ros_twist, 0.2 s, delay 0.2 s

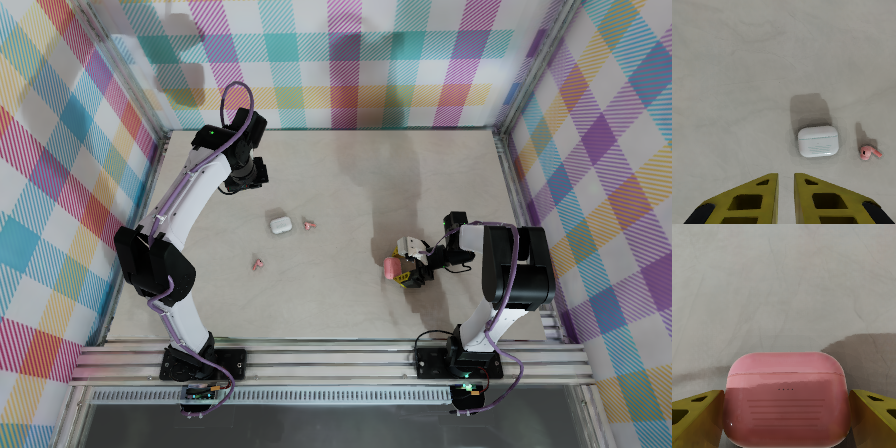R 238 -175 35, 1 84 -55, 100 -1 -1, 60. L 393 197 208, 36 9 -93, 22 -98 -1, 7. Camera -150 -24 942, 50 1 -87, 0 -100 -1

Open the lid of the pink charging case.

right_twist: {linear: {x: 0.070, y: 0.215, z: 0.063}, angular: {x: -0.66, y: -0.55, z: -0.07}}
right_gripper: {position: 0.019}
left_twist: {linear: {x: 0.000, y: 0.000, z: 0.000}, angular: {x: 0.00, y: 0.00, z: 0.00}}
left_gripper: {position: 0.007}
